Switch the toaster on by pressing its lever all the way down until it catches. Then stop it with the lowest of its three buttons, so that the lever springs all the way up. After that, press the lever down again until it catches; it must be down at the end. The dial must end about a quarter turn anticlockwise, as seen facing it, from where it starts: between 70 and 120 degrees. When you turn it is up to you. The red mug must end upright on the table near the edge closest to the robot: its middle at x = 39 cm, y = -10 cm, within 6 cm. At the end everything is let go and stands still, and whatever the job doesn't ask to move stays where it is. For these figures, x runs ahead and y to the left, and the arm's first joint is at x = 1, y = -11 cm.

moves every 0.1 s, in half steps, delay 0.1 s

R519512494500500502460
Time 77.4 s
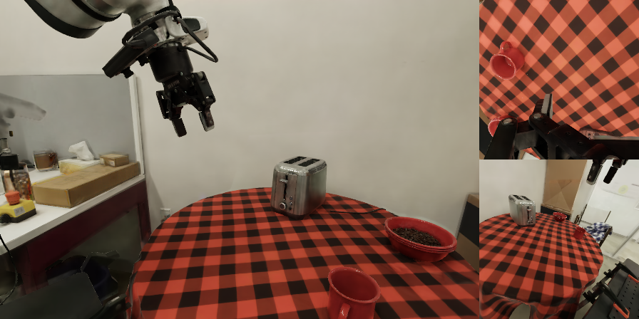C515 R478524369529596499428522565088e402426270

R536524491499500504460
R561540484501500506460
R579550480501498508466
R585552481499498508475
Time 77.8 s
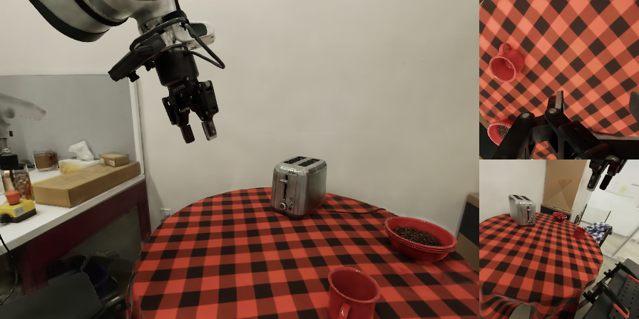C515 R482527368527596500428520566063e404425272

R587554481499496508484
R587554481499496508493
R587552483499496508500
R591552484499496508500
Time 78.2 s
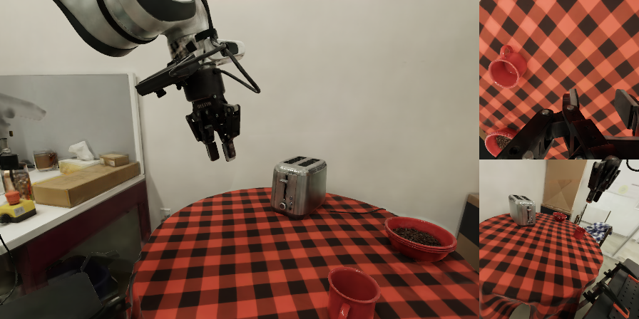C515 R493536364522598500427516566042e412423278

R595552486497496508500
R596550488497496508500
R598550489497496508500
R598552489499496510500
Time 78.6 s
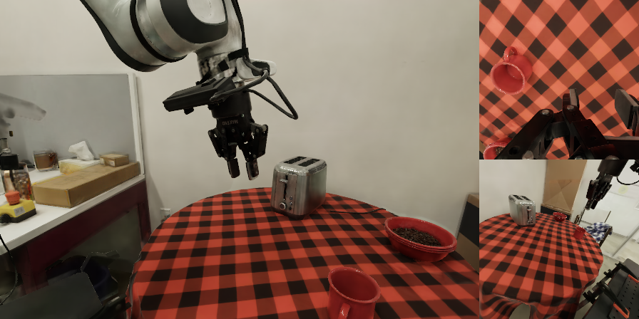C515 R504544361517599500426513566042e421422285

R598550489499496508500
R598552489499496508500
R598552491499496510500
R596552490501496510500
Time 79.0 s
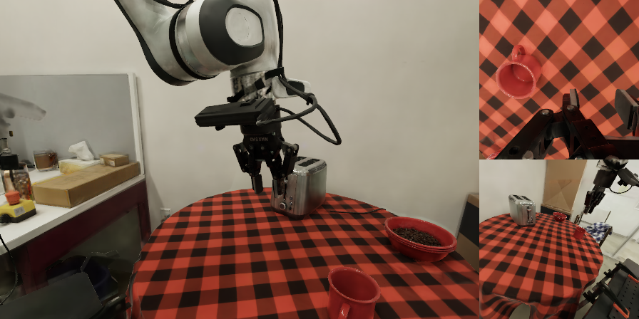C515 R515551357513599499425510565042e433422292

R598554493501498510500
R598556493503498510500
R596554492501498510500
R594558492503498510500
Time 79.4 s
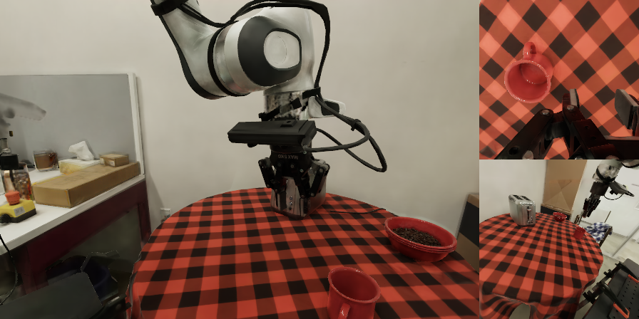C515 R527559354508600499424506565042e445425298

R594562492503498508500
R590562494503498508500
R569546499501498506500
R558544502
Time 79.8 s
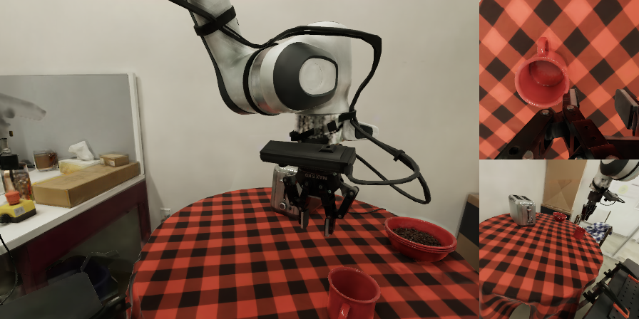C515 R538568351503600499424503565042e456430303

R550542504501498504500
R544540504
R542536501
R540532501
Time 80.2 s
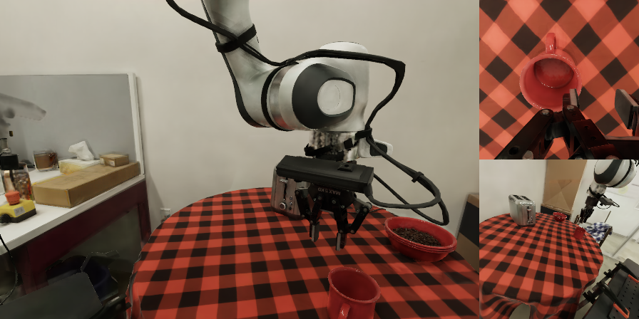C515 R542574351501600498423501564042e463434306

R534522502
R528518504
R524516503504498501500
R520516503
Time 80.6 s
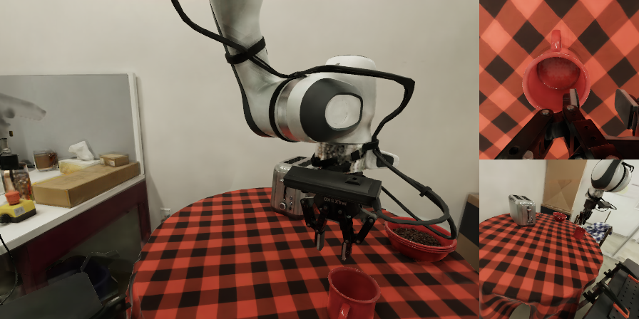C515 R545578350500600498423501564042e467437307

R520516503
R520518503
R518512504
R517506506
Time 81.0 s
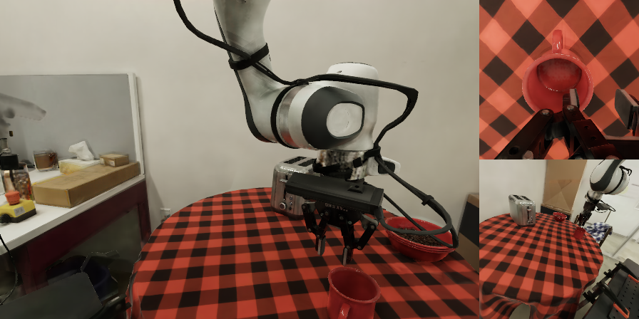C515 R545581350500600499423501564042e469438308

R517500506
R517498506
R515496506
R516498504
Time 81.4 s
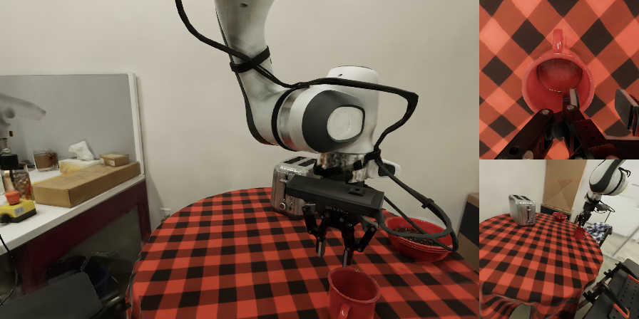C515 R546582350500600499423500564042e469438308

R512498504
R508500501
R504500503
hold
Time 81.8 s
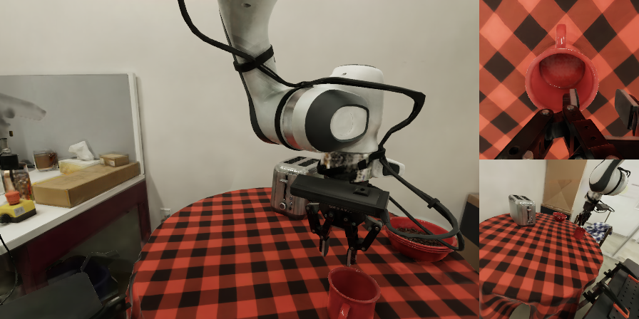C515 R548582350500600500423500564042e470439308

hold
hold
hold
R498522500
R500544500
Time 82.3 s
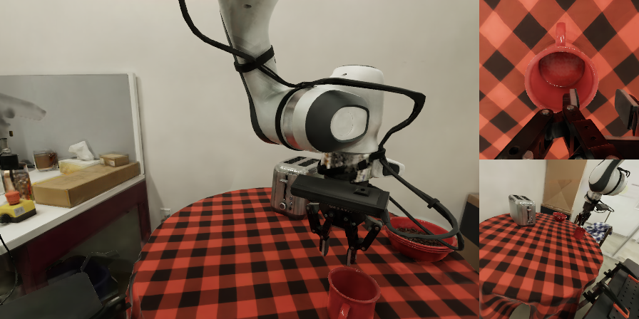C515 R548582351500600500423500563042e470439308

R500542500
R500550500
R502546502
R502544502
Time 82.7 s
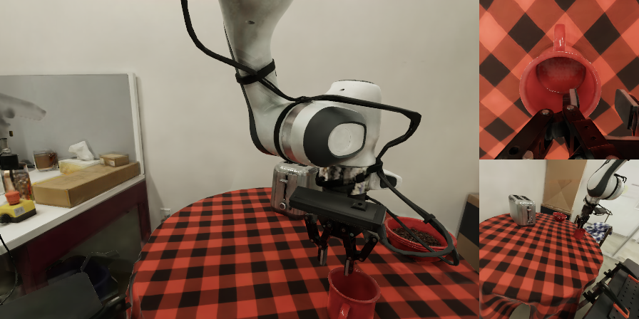C515 R547588351500600500423500563042e473442310

R504538503
R504528503
R504522503
R504518503
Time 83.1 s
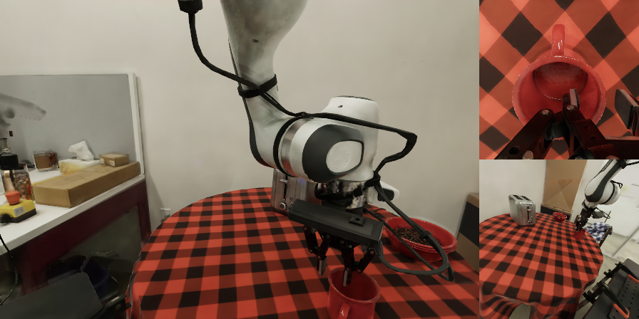C515 R547593351500600500423500563042e476445311

R502518502
R502520502
R502520502
R502518500
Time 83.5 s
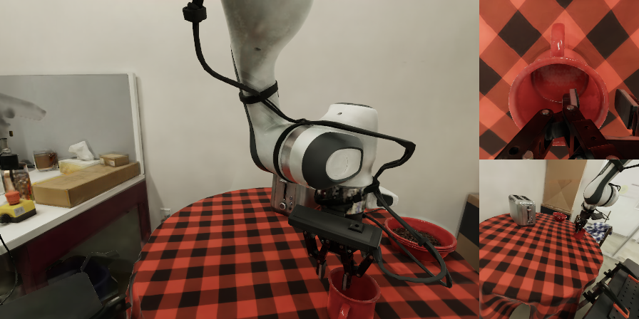C515 R547596351500600500423500563042e477447312

R502512500
R502506500
hold
hold
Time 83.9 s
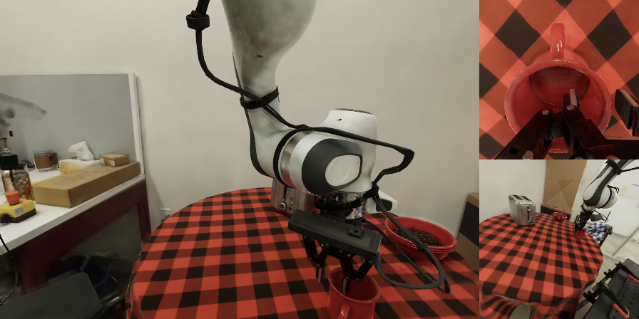C515 R547598351500600500423500563042e479448313

hold
hold
R500500500500502500460
R500500500500502500460
R500500500500502500460
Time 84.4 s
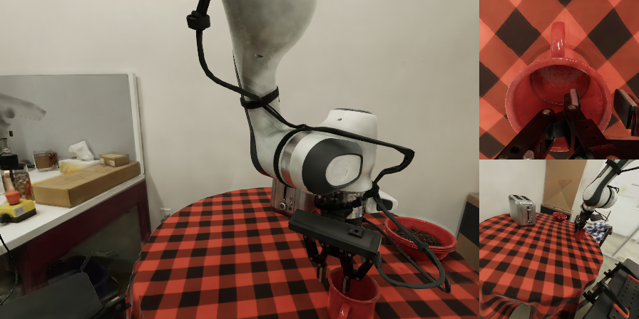C515 R548598351500600500423500563036e479448313

R500500500500500500469
R500500500500500500478
R500500500498500500487
R500500500498500500495
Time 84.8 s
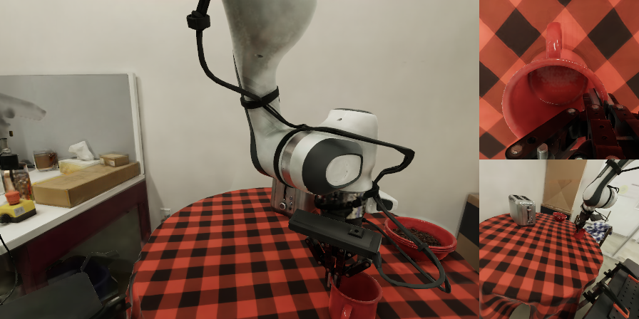C515 R548598351500600500423500563005e479448312

hold
hold
hold
hold
hold
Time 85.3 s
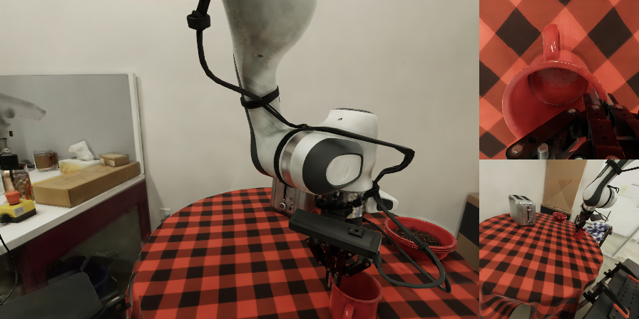C515 R548598351500600500423500564004e479448312

hold
hold
hold
hold
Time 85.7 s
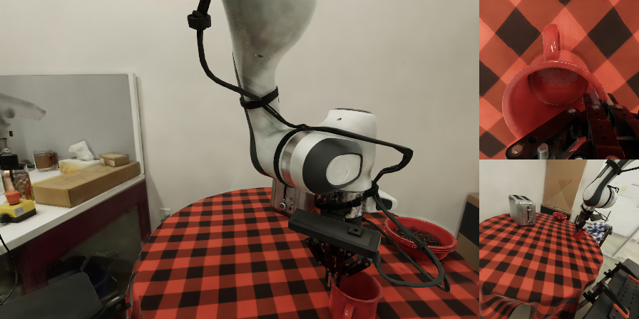C515 R548598352500600500423500564004e479448313

hold
R494478497
R490458499
R462448501
R437442504
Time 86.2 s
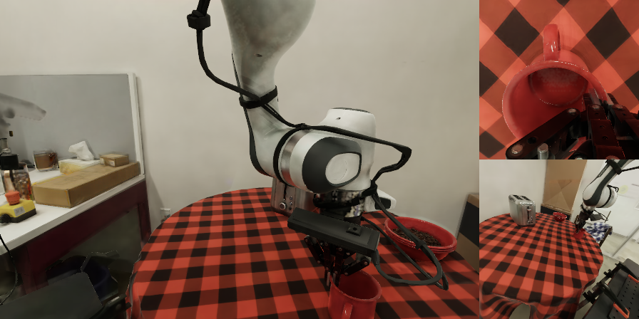C515 R547597352500600500423500563004e478447313

R429446501
R409456498
R400464497
R402472495
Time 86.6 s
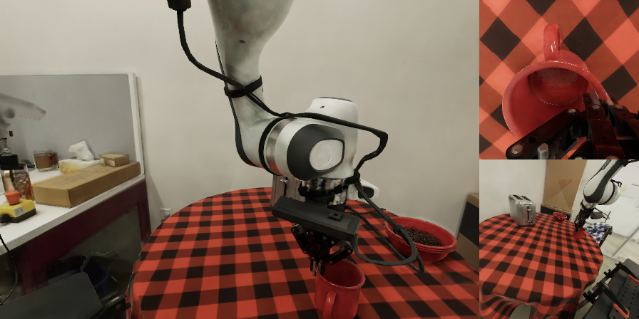C515 R539593355499600499423500563004e473443313

R400474497
R397476499
R405476498
R403476499504502497496
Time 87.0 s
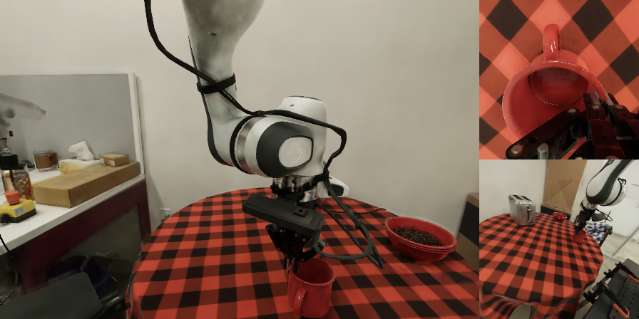C515 R525593356498600498423500563004e467439313

R401474501504502497496
R407474500504502497496
R403474501505500495496
R401476501505500495496
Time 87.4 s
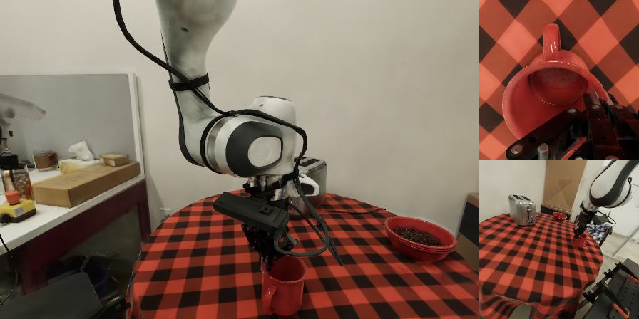C515 R512593357498600498423500564004e462436313

R407476500505500495496
R403478501504500497496
R405478502504500497496
R411478501504502497496
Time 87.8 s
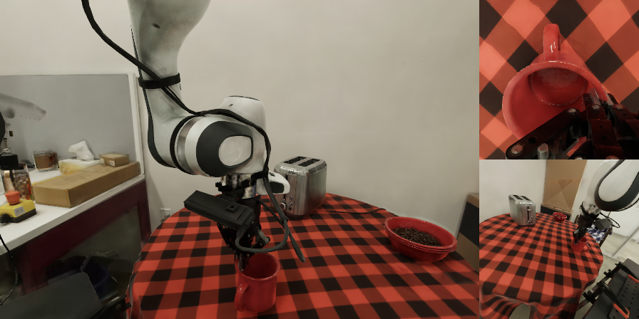C515 R499593359498600498423500563004e457434314

R436478498504502497496
R450488496504502497496
R463496493504500497496
R465504493504500497496
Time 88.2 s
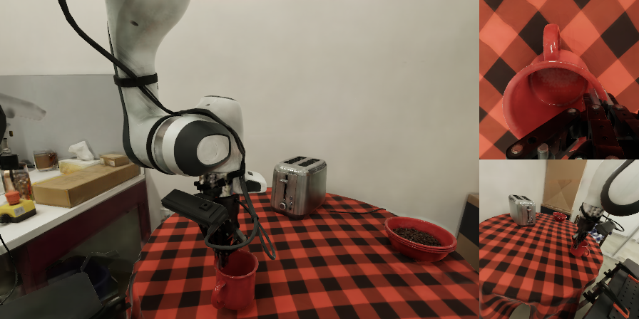C515 R489593360498600497423500564004e453432314

R469506494504500497496
R472508496504500497496
R482510496504502497496
R491512495504502497496
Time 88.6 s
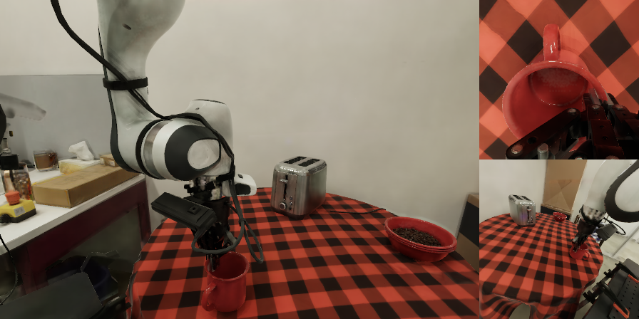C515 R485595360498600498423500563004e452433315

R497514494
R499516492
R499514494
R499508494
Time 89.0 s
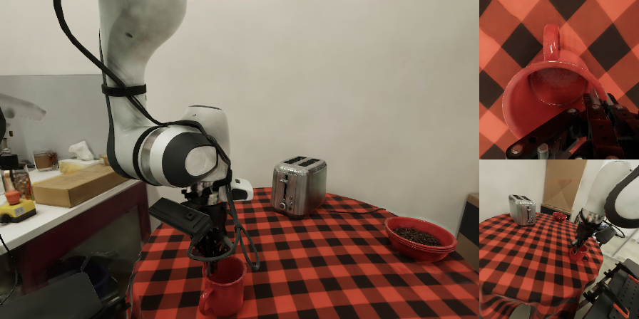C515 R484597360499600498423500564004e453434317

R501502496
R501502496
R501502496
R501502496
R501502496
